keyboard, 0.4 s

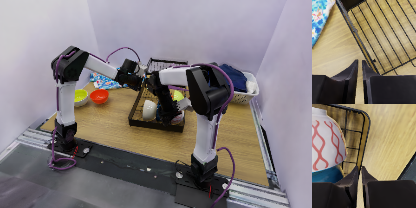R 52 574 537, 33 94 -4, 5 -6 -100, 7. L -105 592 857, 43 61 66, 79 10 -61, 8. Camera 652, 0 65 76, 100 0 0

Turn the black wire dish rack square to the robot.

R> a14 f4 w6 k2 q2 x7 L> d10 w12
